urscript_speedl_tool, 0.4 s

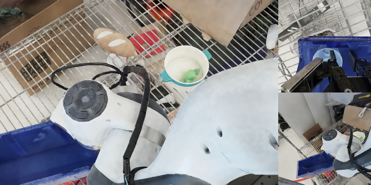R -91 801 245, -3 100 9, 27 10 -96, 30. Camera 864, 0 90 44, 100 0 0

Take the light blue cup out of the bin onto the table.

speedl(in_tool([0.000, -0.001, 0.001, 0.00, 0.00, 0.00]), a=5)
rq_move(169)
